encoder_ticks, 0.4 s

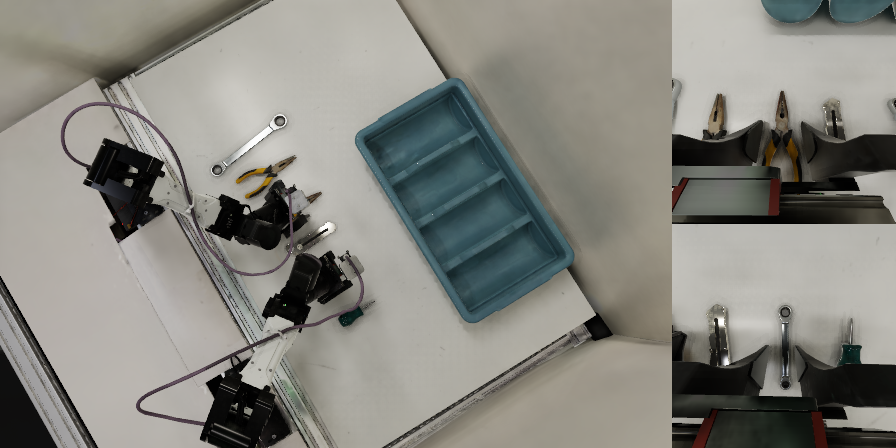R joints 37 92 40 1 25 26, 313 -143 25, 70 0 -71, 2 -100 2, 42. L joints -53 108 48 15 -45 -35, 327 48 24, 87 3 -49, 2 -100 -2, 64. Camera 294 -176 1340, 6 10 -99, 85 -52 0
2467,3095,2499,2056,2330,2348,42,1442,3278,2592,2221,1530,1655,64

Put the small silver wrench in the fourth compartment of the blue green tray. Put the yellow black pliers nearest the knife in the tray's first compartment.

2461,3099,2472,2083,2320,2342,37,1446,3291,2592,2229,1549,1658,61
